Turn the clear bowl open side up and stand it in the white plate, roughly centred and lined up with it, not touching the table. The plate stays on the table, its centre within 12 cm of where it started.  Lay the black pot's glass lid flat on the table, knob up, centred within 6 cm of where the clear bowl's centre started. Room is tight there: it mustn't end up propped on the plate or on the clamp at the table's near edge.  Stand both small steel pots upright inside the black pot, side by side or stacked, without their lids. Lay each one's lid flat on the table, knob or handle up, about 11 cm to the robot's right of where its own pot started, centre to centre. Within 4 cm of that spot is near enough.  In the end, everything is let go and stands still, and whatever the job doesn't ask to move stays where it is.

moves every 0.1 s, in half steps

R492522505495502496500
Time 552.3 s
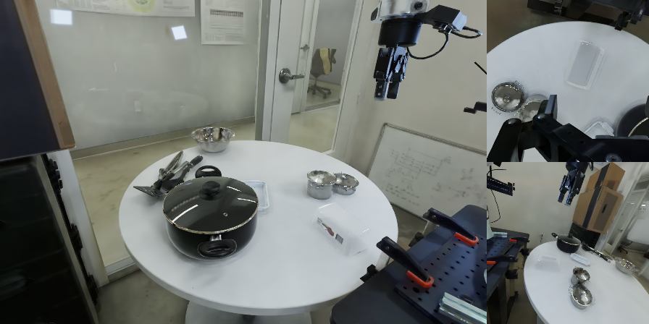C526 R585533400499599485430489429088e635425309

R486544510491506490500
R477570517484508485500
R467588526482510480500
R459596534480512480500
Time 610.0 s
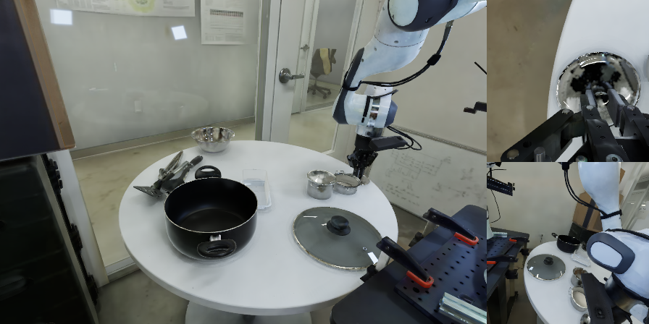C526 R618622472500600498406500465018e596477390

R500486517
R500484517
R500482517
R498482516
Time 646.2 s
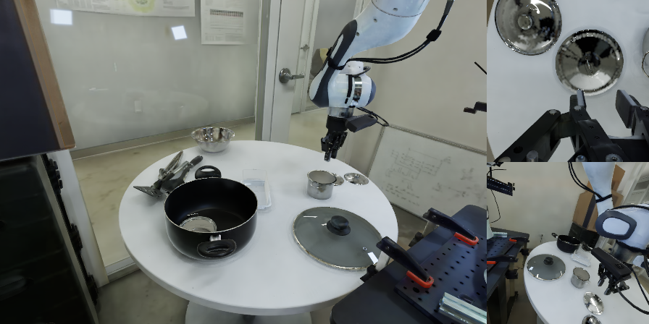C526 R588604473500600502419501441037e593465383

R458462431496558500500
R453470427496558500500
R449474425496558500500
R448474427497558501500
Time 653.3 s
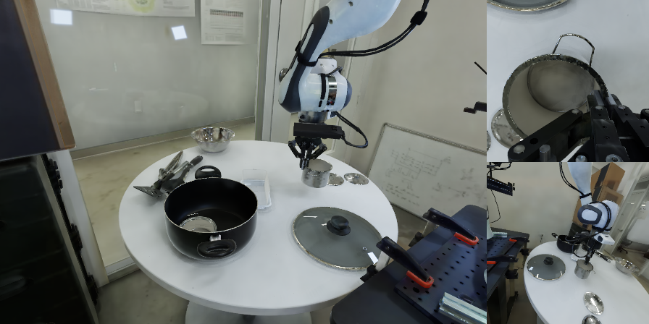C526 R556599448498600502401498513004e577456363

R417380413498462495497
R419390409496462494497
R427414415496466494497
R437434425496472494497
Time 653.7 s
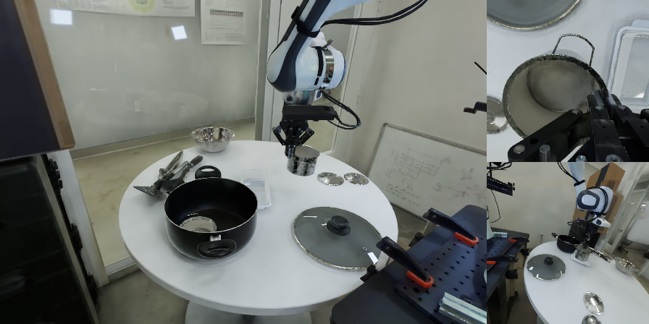C526 R542585438497600501400497494004e579446353

R444450434497474492497
R468470456497484490497
R465478457499484491497
R459484457499482491497
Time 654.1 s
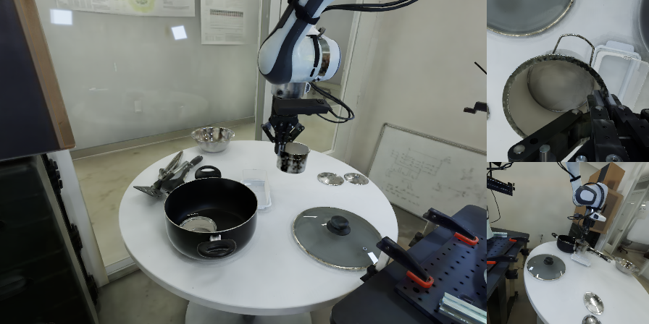C526 R533579429497600500402497481004e580443348

R445486447499480491497
R456488458498484493497
R450490456498484493497
R446492456498482493497
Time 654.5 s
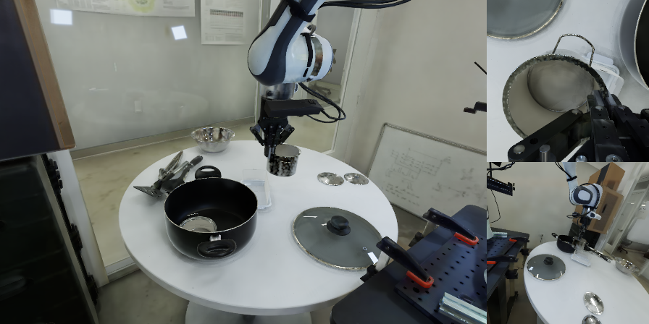C526 R524578421497600500404497471004e579442344

R437494453498480493497
R450494464498484493497
R445496464501482492497
R441500463501480492497
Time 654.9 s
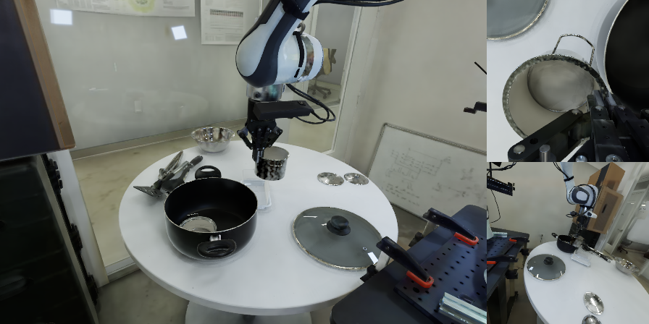C526 R515578414496600500408497462004e578442342

R433502457501478492497
R446504469501482492497
R443508470502480490497
R439512470502478490497
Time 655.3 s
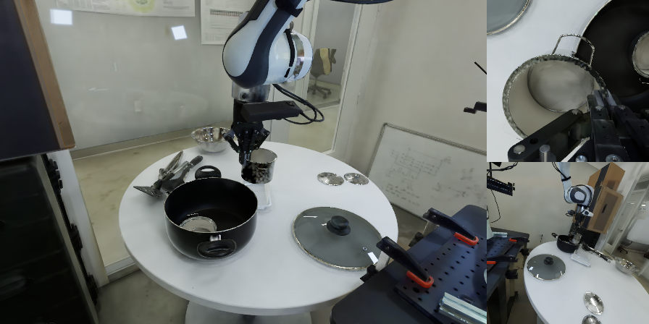C526 R505577406496600499412496453004e576442340

R433514468502478490497e464528499
R443516476502482490497e465528502
R449516481502484490497
R459516489502488490497
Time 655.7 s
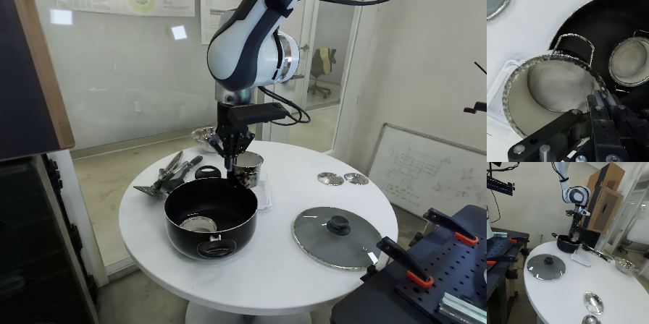C526 R497577400496600499417496444004e574444339

R464516493502490490497
R466516494502490490497
R472516496502490488497
R475516497502492488497
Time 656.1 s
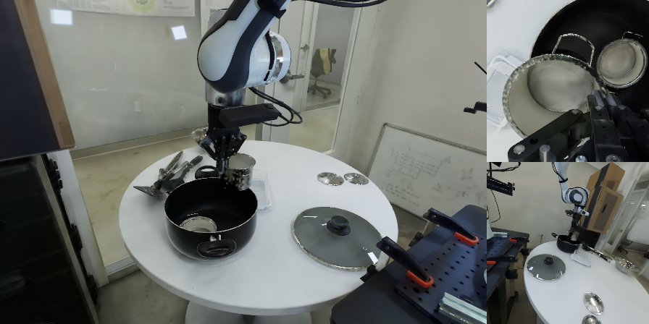C526 R492577397496600499419496441004e573445339

R479516499502492490497
R481516499502494490497
R483516500504494491497
R483514500504494491497
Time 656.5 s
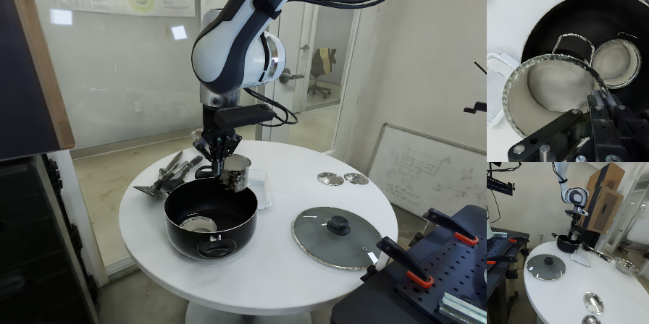C526 R489577395496600499421496438004e571446338

R486514503504494491497
R490514505504496491497
R495514509502498490497
R496516509502498490497
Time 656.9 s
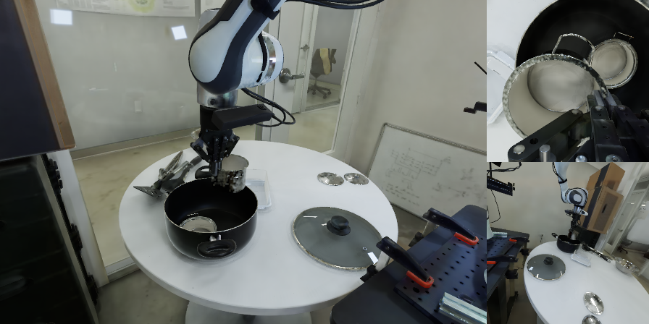C526 R488577394496600499422496437004e571446338

R498516510502498490497
R498516510502498490497
R498514512504500491497
R498510510503500493497
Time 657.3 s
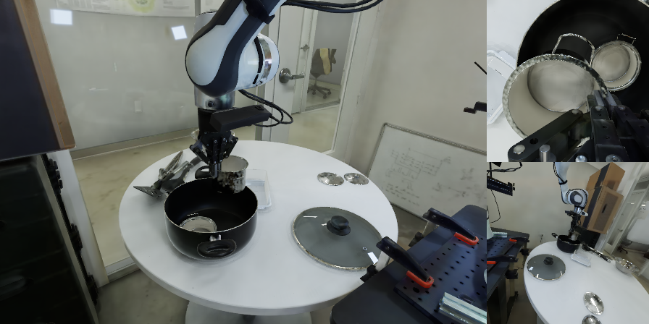C526 R488579395499600499423499436004e569448338

R497504507
R499500502
hold
R503496497
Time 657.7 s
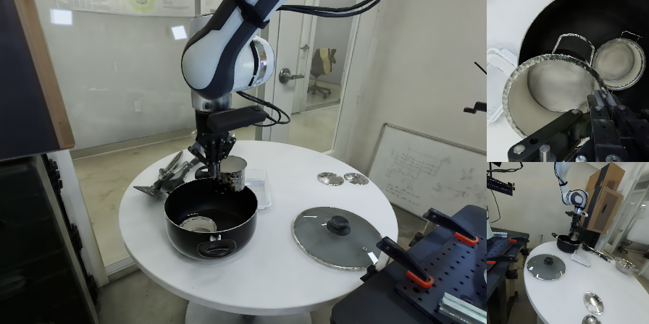C526 R488580396501600500423501436004e568449338

R503496497
R503496497
R503496497
R503496497
R503496497
R503496497
R503496497
R503496497
R503496497
R503496497
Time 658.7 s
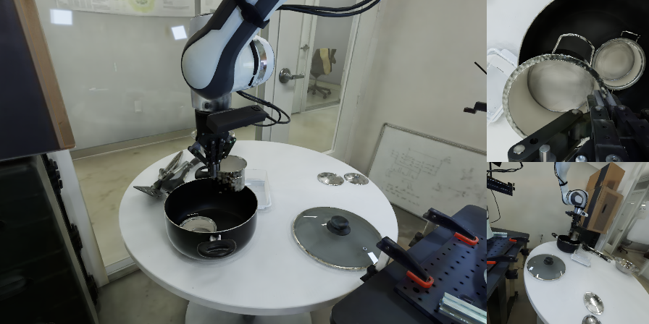C526 R487579396501600500423501437004e568449338

R503498497
R503498497
R503500497
hold
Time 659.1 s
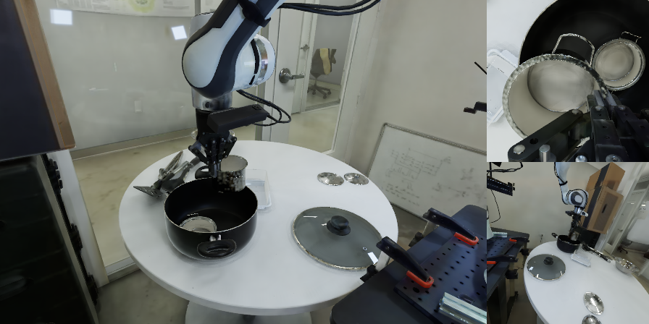C526 R488579396501600500423500437004e568449338

hold
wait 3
R495528502501496503497
R493554506501492503497
R490584509501492503497
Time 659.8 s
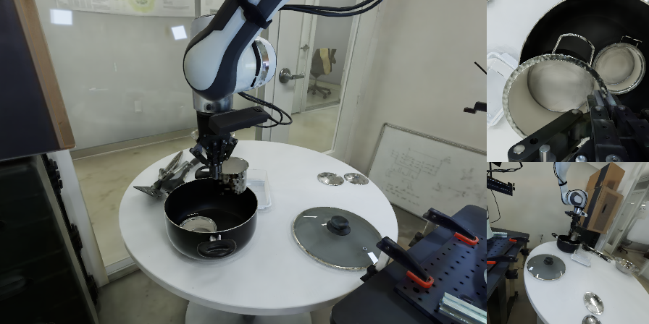C526 R489581395501600499423501436004e568449338

R486606514501494503497
R485616518
R480620518
R476620519
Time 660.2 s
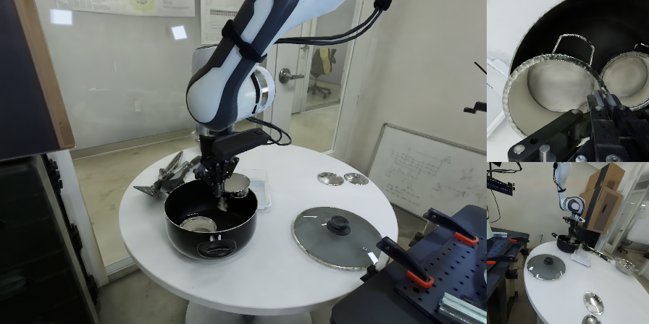C526 R490594394503600500424502435004e563455340

R473604520500498506497
R473588520500498506497
R473574520500498506497
R474558518500500506497
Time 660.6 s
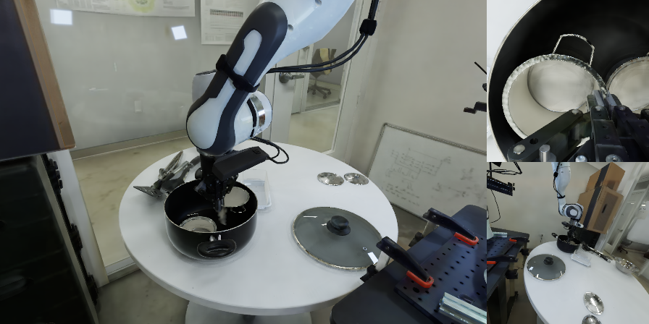C526 R490604394504600500425503434004e559462342

R477550517500500506497
R477544515500500506497
R479540516499500508497
R479540516499500508497
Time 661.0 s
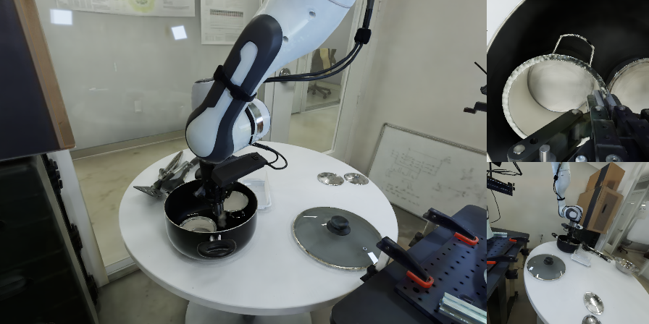C526 R490608395503600500425503434004e557465343

R479540516499500508497
R481534516500500506523
R482530514500500506523
R480526514500500506520
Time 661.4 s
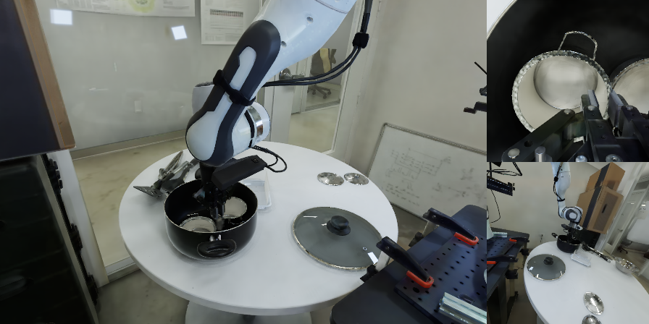C526 R489610395503600500425502434020e557466344

R482524514500500506511
R482524513500500506500
R484526513500500506500
R487524512
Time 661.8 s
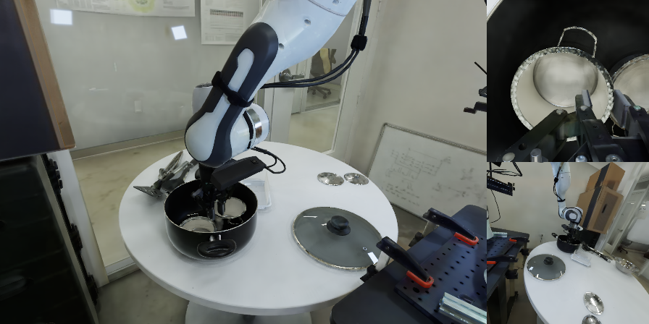C526 R488611396501600500425501434027e556467344

R490520509
R493510506
R495502502
R496496499
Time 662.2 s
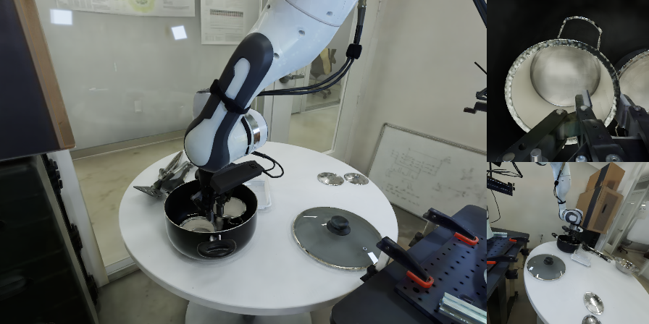C526 R487614397500600500425500434027e555470345

R499492497
R507472494
R512450492
R514414492501500498540
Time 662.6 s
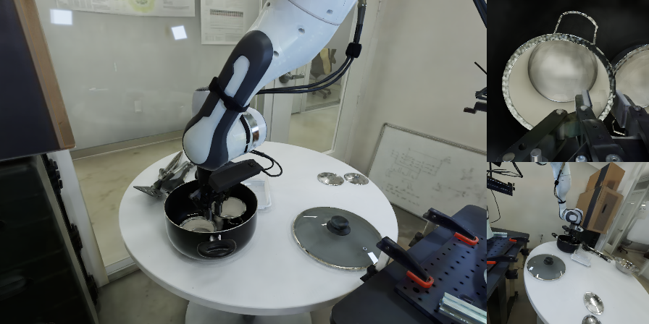C526 R486613397499600500425500434027e555469345

R516382491499500497540
R526360488500500496540
R532350484498500493540
R537350482498500493540
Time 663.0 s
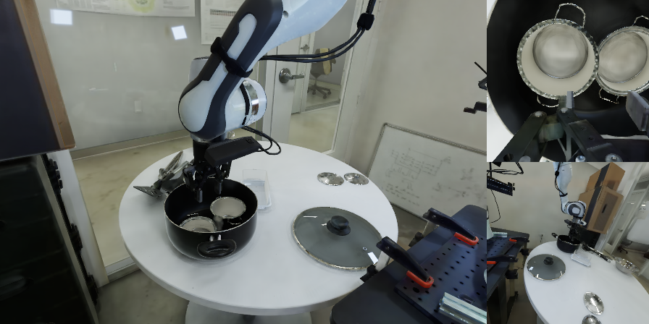C526 R483595399496600501425498434061e561460343

R540354479499500491531
R542396480499500491522
R542438480499502491514
R541472481500504489505
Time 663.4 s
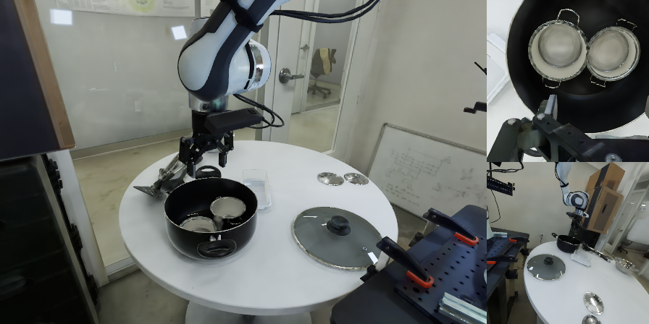C526 R483580398496600500426497433088e567451340

R540492485500504489500
R535498487502504490500
R532494489502504490500
R525490490501502492500
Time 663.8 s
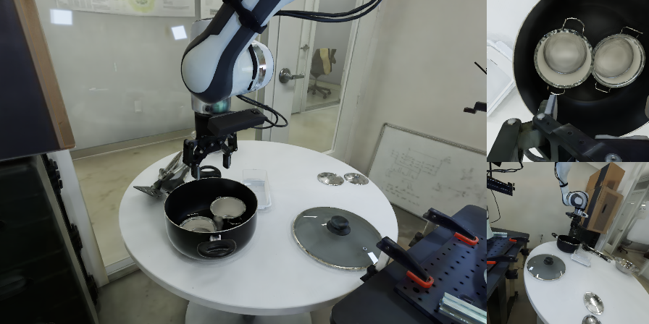C526 R486581397498600500425499434088e567450339

R516488491
R508488495
R504492500
hold
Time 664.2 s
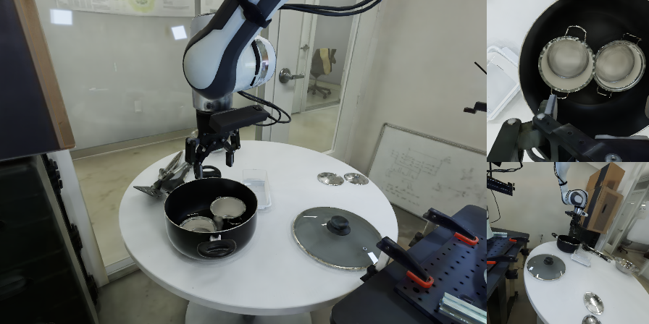C526 R488579396501600500425500434088e568449338

hold
R497504501
R497504501
R496504500
R496504500
R496504500
R496504500
R496504500
R496504500
R496504500
R497504503
R497504503
R497504503
R496504505
R496502505
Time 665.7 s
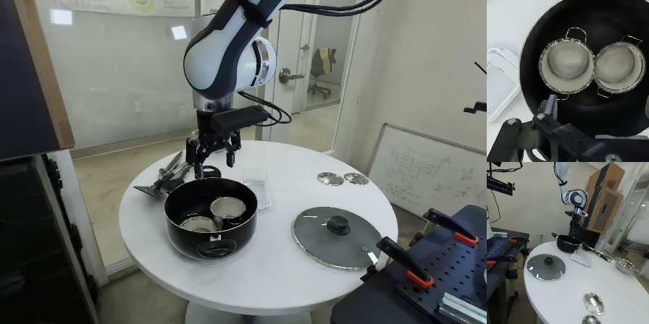C526 R488580395501600500425501434088e568449338

R496500505
R496500505
R497500503
hold
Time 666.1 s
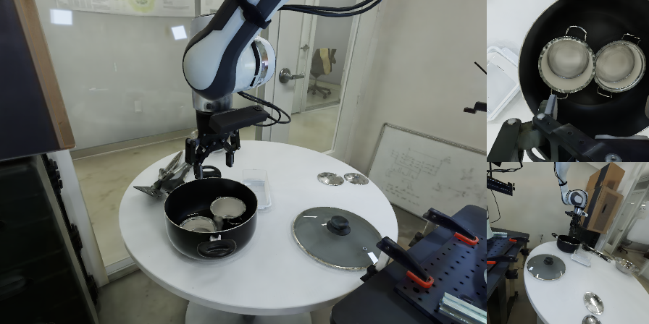C526 R488580396501600500425501434088e568449338

hold
hold
hold
hold
